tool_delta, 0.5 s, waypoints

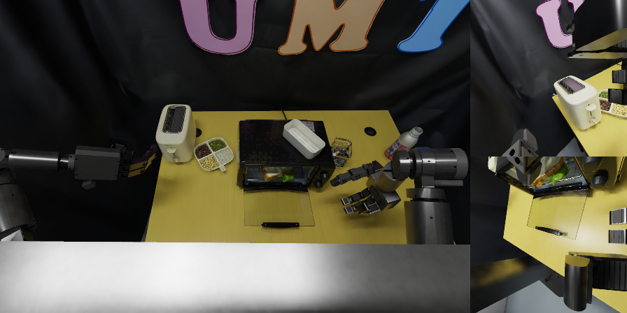R 360 707 287, -84 53 6, -47 -79 40, 121, tips -60 -29 152, -101 -167 147, -76 -186 143, -6 -90 63. L -378 602 405, -32 44 84, 94 6 33, 128, tips -62 48 147, -95 191 126, -74 219 119, -11 105 32. Base. Camera 910, 0 85 53, 100 0 0

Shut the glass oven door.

R536462566465493522503t500499500i501501500m501501500r500500500 L501500500500500500501t500499500i500500500m500500500r500500500 B500500500
